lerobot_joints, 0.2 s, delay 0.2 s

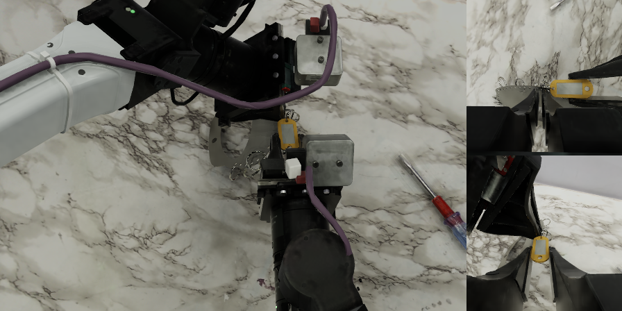R joints 47 116 54 61 23 1, 416 39 125, 92 40 -3, 40 -92 -1, 20. L joints -20 117 95 -28 34 37, 456 64 115, 30 -69 -66, -93 -37 -4, 2. Camera 134 -4 755, 36 14 -92, 37 -93 0
{"right_j1.pos": 47.0, "right_j2.pos": 116.0, "right_j3.pos": 54.1, "right_j4.pos": 61.2, "right_j5.pos": 22.8, "right_j6.pos": 0.5, "right_grip.pos": 24, "left_j1.pos": -20.5, "left_j2.pos": 117.4, "left_j3.pos": 94.5, "left_j4.pos": -28.3, "left_j5.pos": 33.5, "left_j6.pos": 37.4, "left_grip.pos": 3}

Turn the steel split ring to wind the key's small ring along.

{"right_j1.pos": 47.9, "right_j2.pos": 117.0, "right_j3.pos": 53.5, "right_j4.pos": 59.6, "right_j5.pos": 21.7, "right_j6.pos": 0.7, "right_grip.pos": 0, "left_j1.pos": -20.7, "left_j2.pos": 119.2, "left_j3.pos": 95.4, "left_j4.pos": -30.8, "left_j5.pos": 31.7, "left_j6.pos": 39.2, "left_grip.pos": 0}
